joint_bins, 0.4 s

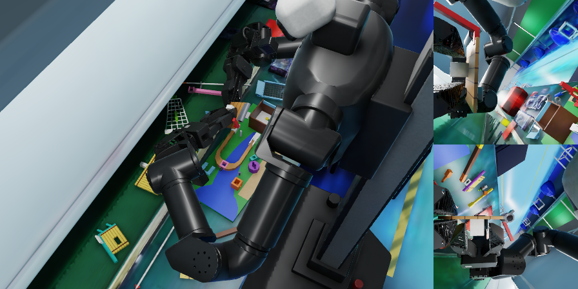R joints -12 -33 28 -90 -10 -58 72, 276 -7 272, -24 96 -14, 57 26 78, 4. L joints -11 55 -26 -121 -118 -37 57, 257 24 297, -25 -96 -14, 82 -14 -55, 33. Camera -68 731 1265, 26 -50 -83, -89 -46 0

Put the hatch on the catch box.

128 128 128 128 128 128 128 0 127 124 125 127 127 126 124 90
